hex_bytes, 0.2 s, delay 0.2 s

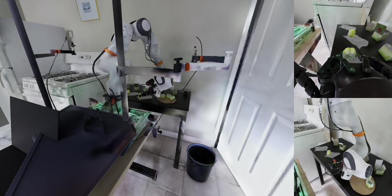R -60 411 1093, -81 47 34, 38 -1 92, 58. Camera 446, 0 38 93, 100 0 0

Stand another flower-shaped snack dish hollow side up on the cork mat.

81480E8007F67EC7F6E0C
